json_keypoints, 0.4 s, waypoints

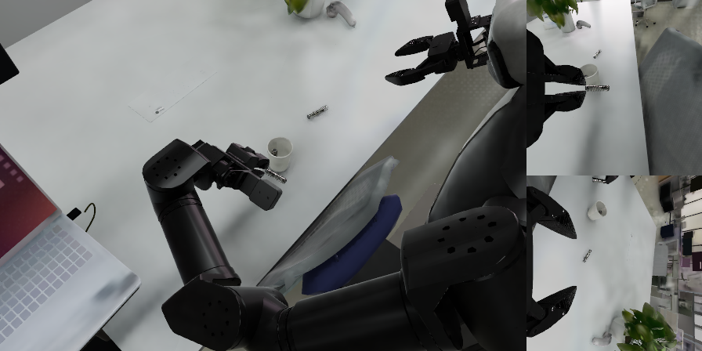R 370 -332 216, 76 23 -60, 28 -96 -2, 92. L 445 68 123, 0 -61 -80, -1 80 -61, 10. Camera 100 469 936, 35 -41 -85, -76 -65 0
{"right": {"points": [278.4, -359.3, 288.3, 354.4, -277.7, 216.8, 385.6, -385.6, 215.1]}, "left": {"points": [445.4, 140.3, 218.8, 445.1, 79.4, 114.3, 445.5, 55.8, 132.3]}}

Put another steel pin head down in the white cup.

{"left": {"points": [451.0, 112.0, 234.5, 462.0, 38.5, 139.7, 453.4, 24.8, 151.4]}}
